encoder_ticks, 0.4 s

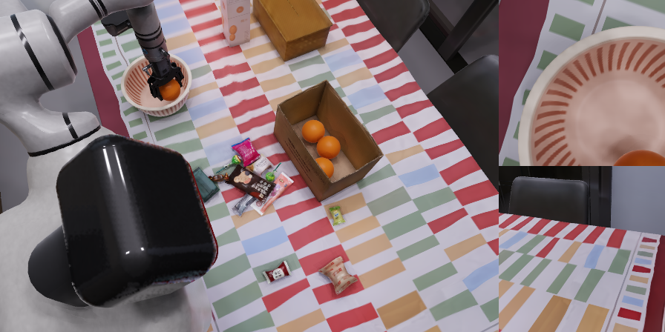R joints -3 111 -33 -76 -111 -89 99, 335 -401 150, 74 35 -57, 41 -91 -2, 62. L joints 13 -82 75 87 125 92 -270, 139 495 77, -1 -1 -100, 94 35 -1, 59. Camera 130 -93 829, 15 36 -92, 92 -38 0
2016,3315,1674,1185,787,1032,3171,62,2191,1116,2906,3037,3473,3098,-1021,59

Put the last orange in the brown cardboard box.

2016,3315,1674,1185,787,1032,3171,62,2065,1208,2912,3074,3391,3215,-983,19
